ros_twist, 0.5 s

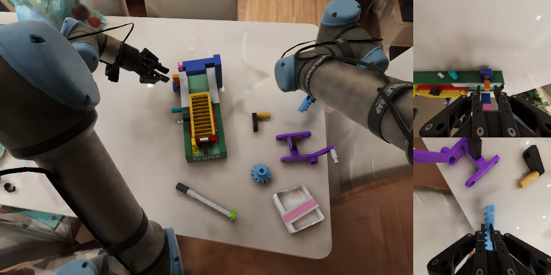R 627 -194 53, -2 -5 -100, 45 89 -6, 14. L 647 303 91, 17 -68 -71, 97 25 -1, 35. Camera 84 12 758, 45 15 -88, 16 -98 -8

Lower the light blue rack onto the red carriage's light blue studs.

right_twist: {linear: {x: -0.001, y: 0.006, z: 0.013}, angular: {x: 0.01, y: 0.04, z: -0.07}}
right_gripper: {position: 0.000}
left_twist: {linear: {x: -0.002, y: -0.009, z: 0.022}, angular: {x: 0.06, y: -0.03, z: -0.02}}
left_gripper: {position: 0.036}
